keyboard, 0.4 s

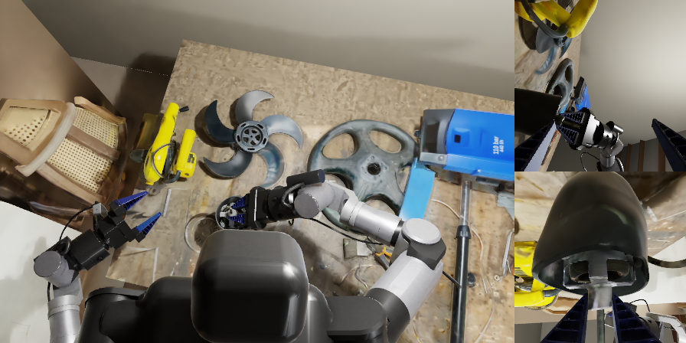R -57 1168 294, -73 68 2, -5 -1 -100, 26. L -275 1090 298, 72 10 68, -16 -94 31, 103. Camera 1323, 1 94 34, 100 -1 0

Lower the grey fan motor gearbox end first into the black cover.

R> d1 f10 x26
